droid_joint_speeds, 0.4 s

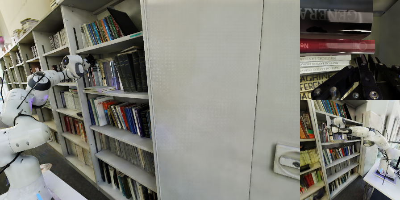R joints -116 -52 112 -53 41 173 98, 786 457 716, 97 26 0, 0 0 100, 11. Camera -116 -828 621, 78 58 -22, 58 -81 -9

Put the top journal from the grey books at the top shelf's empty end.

[0.29, 0.15, -0.05, -0.37, 0.01, 0.13, -0.13, 1.00]
